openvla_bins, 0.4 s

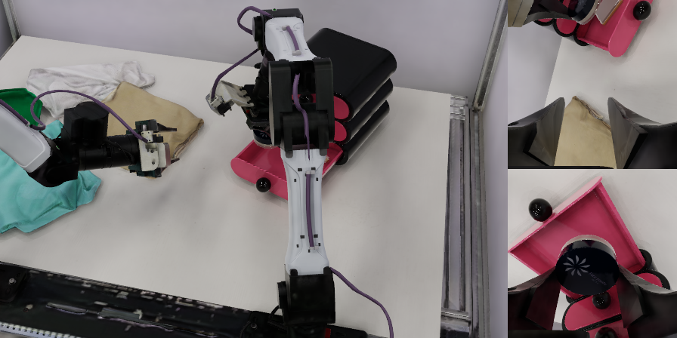R 36 -74 1420, -24 74 63, -36 -67 65, 63. L -156 -46 1371, 89 -11 44, 9 99 6, 50. Camera 1048, 0 -72 -70

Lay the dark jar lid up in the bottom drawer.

128 128 128 128 128 128 151 135 129 129 51 108 92 152
